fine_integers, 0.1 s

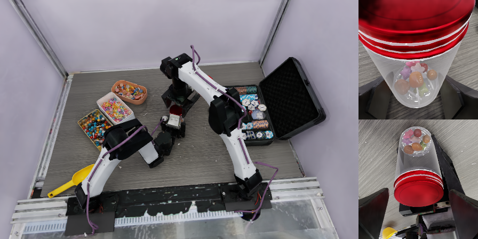R 352 -54 123, 3 -5 -100, -67 -75 1, 84. L 355 -53 26, 93 -36 -3, -36 -93 -2, 64. Camera -194 -40 894, 54 -2 -84, -7 -100 -2
35175,-5391,12326,29055,-11077,736,8446,35511,-5339,2627,20598,-4010,19995,6396

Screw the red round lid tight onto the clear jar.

35170,-5394,12331,29053,-11076,734,8036,35520,-5316,2639,20601,-4028,20005,5313
